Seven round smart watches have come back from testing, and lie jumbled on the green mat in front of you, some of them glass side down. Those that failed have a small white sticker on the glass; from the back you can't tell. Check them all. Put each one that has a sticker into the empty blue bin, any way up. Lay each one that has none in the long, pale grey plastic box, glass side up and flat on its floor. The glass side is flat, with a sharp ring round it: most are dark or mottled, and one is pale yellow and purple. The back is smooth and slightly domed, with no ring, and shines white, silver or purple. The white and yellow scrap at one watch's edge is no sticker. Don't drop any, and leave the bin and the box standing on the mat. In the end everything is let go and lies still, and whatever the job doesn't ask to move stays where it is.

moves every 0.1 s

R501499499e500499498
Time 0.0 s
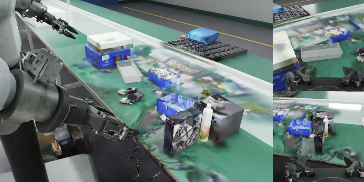C529 R489582358560559555568500426090e362561346 L422581540580560507508501400089e286537492

R505495497499500499500e501497493
R510490493497500497500e502492486
R515484490495500495500e503488479
R520478489494499494500e506483472
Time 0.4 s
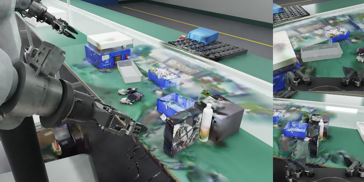C529 R495576355563557552567494426090e363558340 L422581540580560507508501400089e286537492

R525472490493498493500e510479466
R530467491492498492500e513474461
R534463496492498492500e516468458
R536459502493497491500e520463456
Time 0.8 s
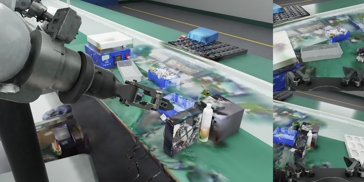C529 R508562353569553548566479428090e368547326 L422581540580560507508501400089e286537492

R539457511493495491500e525459456
R540457519494495491500e531455457
R542457530495495491500e537451460
R540461541497494493500e543449464
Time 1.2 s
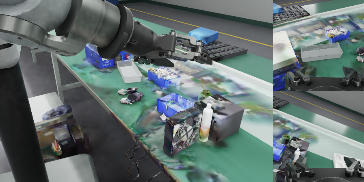C529 R525544360574546549565466432090e380530310 L422581540580560507508501400089e286537492

R538465553498493494500e550447469
R537471560499493496500e556447476
R532481569501494498500e562449483
R528490577502494500500e566452492
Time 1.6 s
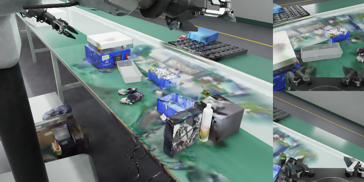C529 R540531383574540554567464435090e402510302 L422581540580560507508501400089e286537492

R521502584502494503500e571456500
R515512586503496505500e573461509
R507524587503497507500e574467518
R497537588502497510500e574475526
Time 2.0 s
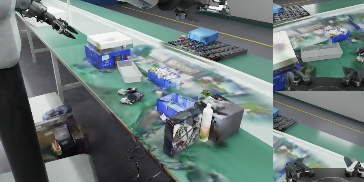C529 R547536415571542557570473434090e429496306 L422581540580560507508501400089e286537492

R488548587502497513500e573484533
R479555583500499514500e569490540
R470562576498500514500e565497545
R458567572497500515500e559504549
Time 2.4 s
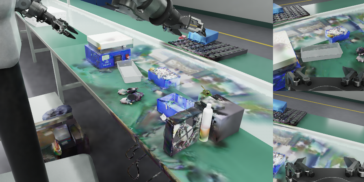C529 R541557443563554555571487431090e455493321 L422581540580560507508501400089e286537492

R449570564495500517500e553510552
R442569557494500517500e546515553
R438565548493500515500e539519553
R433562540492499514500e532522552
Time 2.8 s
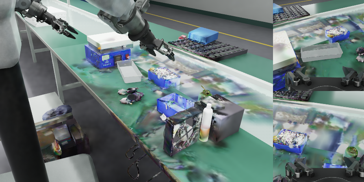C529 R519584462551571548570497429090e472498341 L422581540580560507508501400089e286537492

R431557533491499514500e526523550
R432550526491499513500e520523547
R436541520492499511500e515523542
R441534514492498509500e510521537
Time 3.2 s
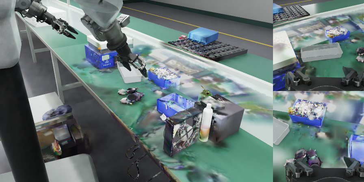C529 R495603470539585537570499429090e480507358 L422581540580560507508501400089e286537492

R448527510493498508500e507518532
R458521508494498507500e504515526
R469514505496498505500e502511519
R482508503498499502500e501507511
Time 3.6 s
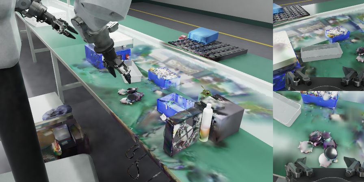C529 R480610472531590531571500430090e482512367 L422581540580560507508501400089e286537492

R492504501e500503505
R495502501
R497501500
R498501500
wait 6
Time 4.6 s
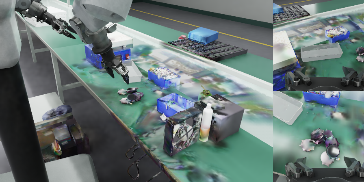C529 R479611472531590531572500430090e482513369 L422581540580560507508501400089e286537492

R499504505500502500500
R498507511500504500500
R496517526500508500486
R495524538500512500486
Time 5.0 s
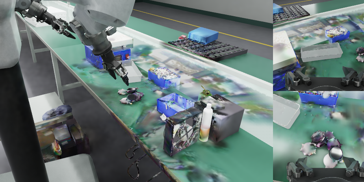C529 R479615478534590527564499423082e482518377 L422581540580560507508501400089e286537492

R491533543500512501482
R492537543501511501489
R497536528500506501493
R501532515
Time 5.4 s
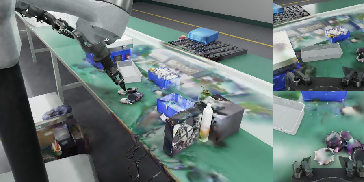C529 R478629491536590523554500416068e479529394 L422581540580560507508501400089e286537492

R504523505
R503517501
R502508501500500500466
R501504501500500500466
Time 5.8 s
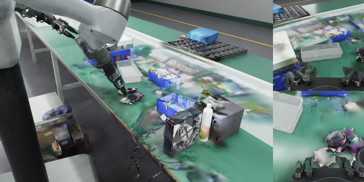C529 R479635492536590523554500416056e477531395 L422581540580560507508501400089e286537492

R501501501500500500476
R501500501500500500480
R501500501500500500480
R501500501500500500480
R499494502 L504499495497503498500
R496487503 L508499491494505496500
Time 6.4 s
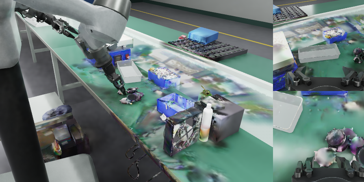C529 R478634492536591522553499416054e478531395 L423580538581558503505498400089e287538494

R495471505 L517498483489510492495
R496459506 L524497474483514489495e507502538
R498445504508500502490 L527498472481516488492e512505546
R499438500514501505490 L527501470480518488494
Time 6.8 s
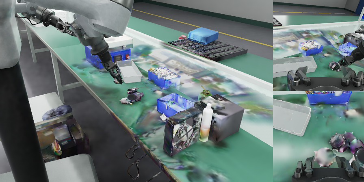C529 R474618493533590528554506416054e479526390 L433578526587541472481475405082e291540507

R502444492521503509490 L529500470479518488492
R502453488526504512490 L529500472480517488495
R505464480526505513490 L530499471480517487493
R504470479526505514490 L530499470479517487495
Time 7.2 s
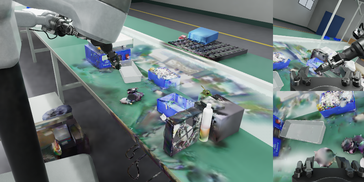C529 R472598492519578560547546425054e477521360 L445575512580511441451455425074e307552520

R504473478526506514490 L530499470479518488492
R504474477526506514490 L530500470479518488494
R503475478525506514490 L530499472480516488493
R503477478525505514490 L529500473481515488495
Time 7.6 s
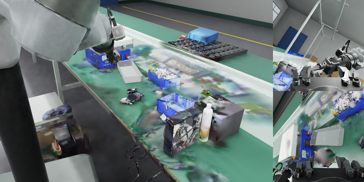C529 R471585488509551586530581449054e464520335 L455573499561477424426449456065e330565525

R501476479526505514490 L522500482487511492500e551514509
R502479479525505515490 L516502489491507496500e534503513
R501479481524504514490 L506503495497504498500
R501479482524504514490 L503503497
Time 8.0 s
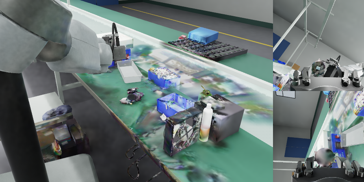C529 R470572482506515599509598485054e454519325 L461573494552465423419450468063e344568527

R500485486518503511490
R500493490512502507490 Le500492514
R500496496506501504490 Le499492514
hold
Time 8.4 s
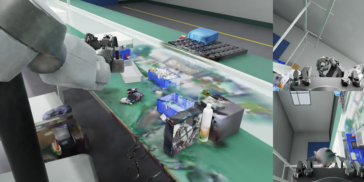C529 R470569478508500600500600500054e452521324 L461573494552465422419450468063e344567530

hold
hold
hold
hold
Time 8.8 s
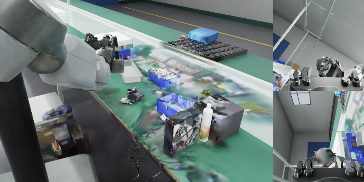C529 R470569478508500600500600500054e452521324 L461573494552465422419450468063e344566530

hold
hold
hold
hold
R505504498497499497490 L503505501502499503500
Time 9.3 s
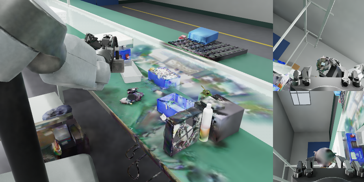C529 R470569478508501600500600499054e452521323 L461574495553466422420450468063e343566531

R511508495493498495490 L505511501505499506500
R526514490487497491490 L509522501510498512500
R535518487483496487490 L513531501514496517500e490483521
R546520484479495484490 L514535501517496520500e491482522
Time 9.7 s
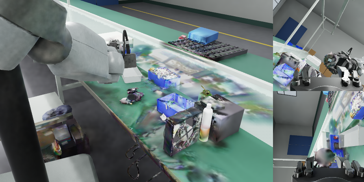C529 R478578474502522598513597478054e454516323 L467585496562491422433441454063e341562536

R549523482476494483490 L514537500518497521500
R554521482476494481490 L516536500518497521495
R552521484477494482490 L517535501519496521495
R550521486477494482490 L518533500519496520500
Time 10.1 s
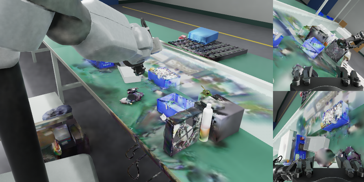C529 R497591466503555583538576448054e459512326 L473602498563533430458438433059e343557543

R549522486477493482490 L517533500518497520500
R548522486476493483490 L517531500517497519500e532484525
R548523486476493483490 L517530500516496518500e544460547
R546523489477493483490e529486535 L509524500513499514500
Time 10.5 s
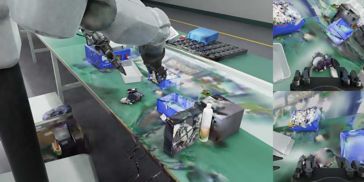C529 R515602457512580559559542431054e468510336 L481615500554564445479447418059e355550552

R546525488476493484490e531482540 L504517498509501509500
R542522488477493485490 L501509499504500504500
R539518491480493486490 L499503500
R526514494486495490490e517485531 Le506486510
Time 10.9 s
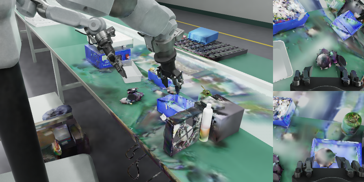C529 R531612452524591534570508429054e477506349 L481618500551569449482451415059e361544557

R518510496490497493490e514482526 Le508482512
R512503497494498496490
R506499501
R503499500
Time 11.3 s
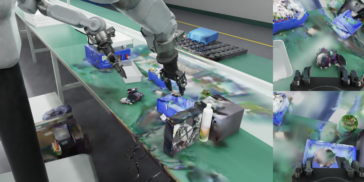C529 R534613451528592529572500431054e480502355 L481619499550570449482451415059e363541559

R502499499
R502499499
R502499499
hold
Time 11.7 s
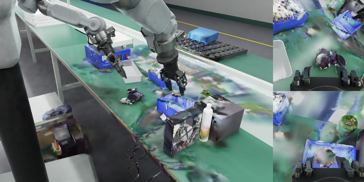C529 R535613451528592529572500431054e480502355 L481618499550570449482451415059e363541560

hold
hold
R502503500499507501490 L504501499504500500500
R502507501499513503490 L508501496508499499500
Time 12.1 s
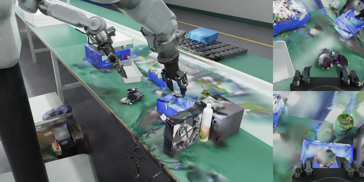C529 R536614450529592526567500426054e481502357 L482619500551572453483455413059e364541559

R501513506498521505490e509500528 L515508486510500498500
R501518505496527507490e511502538 L518518481511500498500e527505494
R503520506495527507490 L515522482506500499500e527501496
R504522508496528507490 L509523488
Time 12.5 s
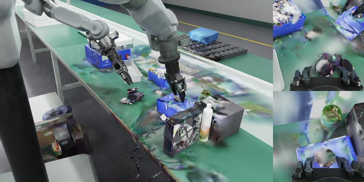C529 R537620450527596510533501405054e484505369 L489625494553575461482465408059e372543557

R501530506497520505490 L506519494
R500533508499510503490 L504514495
R498528503499504502490 L502507498500500500474e511492503
R498520502 L500504499500500501474e511488507
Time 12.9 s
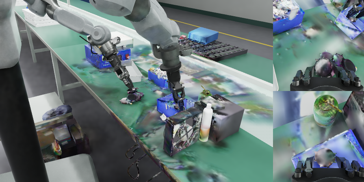C529 R539631452524597504519500402054e484512378 L490630492553575461482465408048e376543556

R498510501500500500514 L500502502501500501483
R497506500500500500510 L501501501501500500489
R498503500500500500507 L500501500500500500489
R497503500 L500501500500500500489e504495503
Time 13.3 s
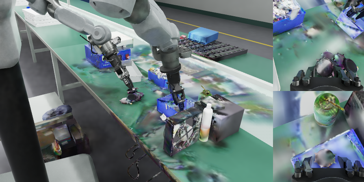C529 R539632452525597504519500402063e484513379 L490630492553576461482465408044e377542557

R497502500 Le504495503
R497502500
R498502500
hold
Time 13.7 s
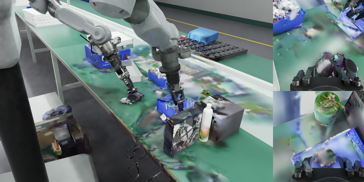C529 R538633452525597504519500402063e484513379 L490630492553576461482465408044e378541558

hold
hold
hold
R499491500 L500493500
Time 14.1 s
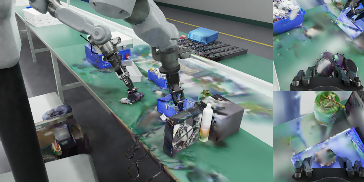C529 R538633452524597504519499402063e484512379 L490630492552576462482466408044e378540558

R499482499 L500487500
R500459501 L501467502
R499441501 L502452504501499499490e498476515
R493448510504486499500 L500459526508495502490e497473516
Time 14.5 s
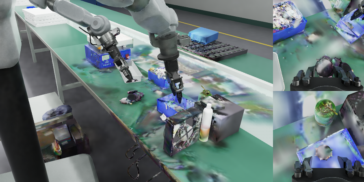C529 R535618453524597505523500403063e484506374 L489619496552578466486468406044e376535562

R485464516505474499500 L493475542513493506490
R479485514504470500500 L490490552515491507490
R479496516505468500500 L492496555515490506490
R478502515505467500500 L492501550514490506490
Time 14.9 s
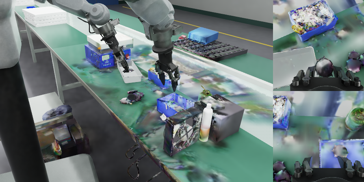C529 R526612461518596523564506423063e484500367 L484617518545589491502489401044e375529565

R477503515505467500500e502472504 L494501546512491505490e506484506
R479501514504467499500e503471510 L496500530508494504490e508484506
R481500514503467498500 L498500522506496502490
R479501517504468499500 L500499508
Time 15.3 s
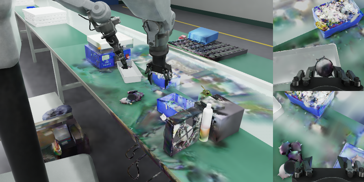C529 R516614468504594535592510463063e485492371 L482617530541591505510501401044e377524567

R479502517504468500500e504480526 L501499501
R480502517504467500500e504478533 L502498500e508484504
R482502515503466498500 L502498500e510480505
R481503517503467498495 L502497502
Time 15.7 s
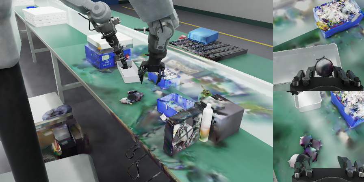C529 R506615475485591539599511512062e486487382 L482618530541591505510501401044e379519568

R479503518504467499495 L501498500
R479504518504467499500 L503497500e508485503
R479506517503468499500 L502498500e511480504
R483505514503475500500 L501498501
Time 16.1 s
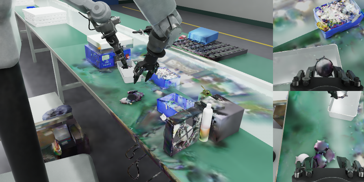C529 R497616482468589534582508556058e486489394 L483617531541591505511501401044e380516568

R488504512502482500500
R495503505500491499500
R498501503 Le507489502
Le506490501
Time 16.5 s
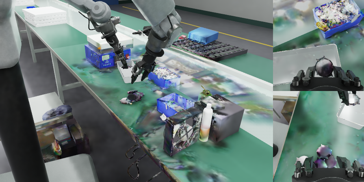C529 R495617484465588531575507566058e486491399 L483617530541591505511501401044e381515569

hold
hold
hold
hold
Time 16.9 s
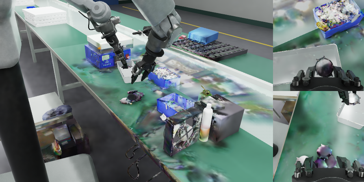C529 R495617484465589531575507566058e486491399 L482617531541591505511501401044e381514569

hold
hold
hold
hold
R498503501501506498500 L504504501500499502490
